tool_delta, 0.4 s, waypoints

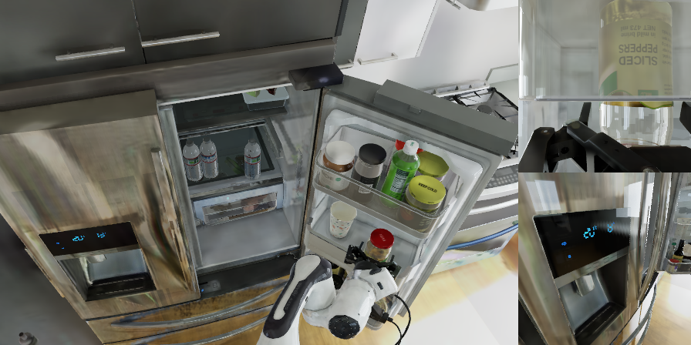R 351 1023 645, 47 34 82, -87 0 50, 88. Camera 1235, 0 73 69, 100 0 0

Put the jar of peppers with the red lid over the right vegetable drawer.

R491500507500499500500
